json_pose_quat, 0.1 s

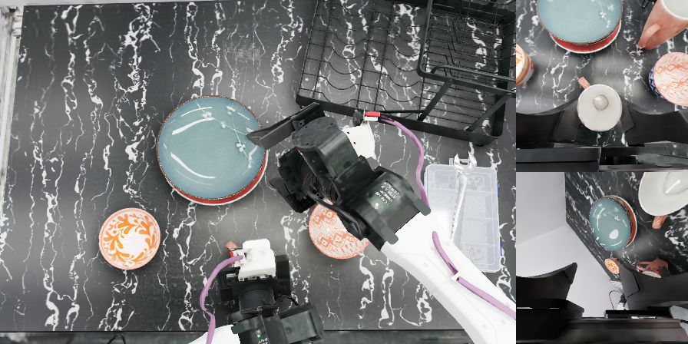R 351 17 232, 55 39 -74, -62 -40 -67, 90. L 201 50 72, 85 11 -52, 12 -99 0, 67. Camera 123 39 1025, 25 0 -97, -1 -100 0
{"right": {"position": [0.351, 0.017, 0.232], "rotation": [0.322, -0.822, 0.441, -0.163], "gripper": 0.090}, "left": {"position": [0.201, 0.050, 0.072], "rotation": [0.030, -0.870, -0.054, -0.490], "gripper": 0.067}}

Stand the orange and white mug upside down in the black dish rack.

{"right": {"position": [0.351, 0.016, 0.232], "rotation": [0.322, -0.822, 0.441, -0.164]}, "left": {"position": [0.210, 0.051, 0.113], "rotation": [0.011, -0.863, -0.074, -0.499], "gripper": 0.026}}
